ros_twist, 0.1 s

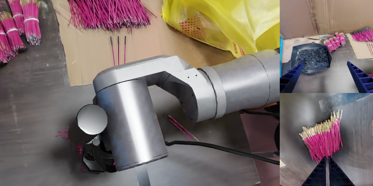R 254 132 44, -4 13 -99, -89 44 9, 9. L 352 328 237, 81 -20 -56, -26 -97 -3, 103. Camera 226 141 715, 13 -21 -97, -37 -92 15

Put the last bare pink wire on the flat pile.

right_twist: {linear: {x: -0.004, y: 0.001, z: -0.001}, angular: {x: 0.00, y: 0.00, z: 0.00}}
right_gripper: {position: 0.008}
left_twist: {linear: {x: 0.000, y: 0.000, z: 0.000}, angular: {x: 0.00, y: 0.00, z: 0.00}}
left_gripper: {position: 0.103}
